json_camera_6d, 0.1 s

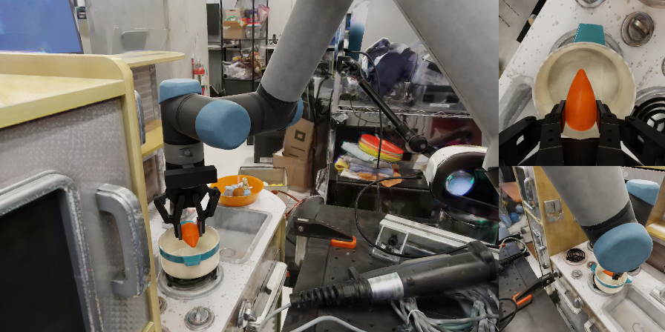R -124 131 761, 0 93 36, -95 11 -29, 33. Camera 483, 0 -93 -36
{"arm": {"position": [-0.124, 0.131, 0.761], "rotation": [0.313, 0.338, -0.888, -0.950, 0.113, -0.292], "gripper": 0.033}}

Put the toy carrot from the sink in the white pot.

{"arm": {"position": [-0.125, 0.147, 0.766], "rotation": [0.314, 0.334, -0.889, -0.949, 0.115, -0.292], "gripper": 0.000}}
